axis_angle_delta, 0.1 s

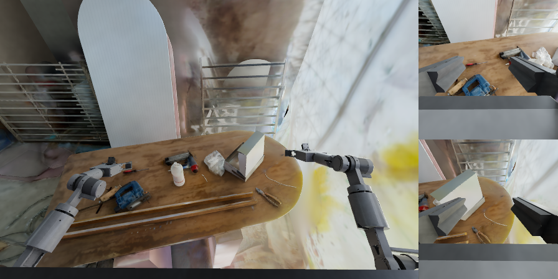R 739 -453 416, 73 -1 -68, 0 -100 2, 74. L 692 474 366, 74 0 -67, 1 -100 1, 74. Base. Camera 105 -1 1161, 70 1 -72, 1 -100 0

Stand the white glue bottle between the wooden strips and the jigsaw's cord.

right position: 0.0 0.0 0.0
left rotation: -0.06 -0.92 0.38 0.1
base: 1.0 -0.2 -0.3
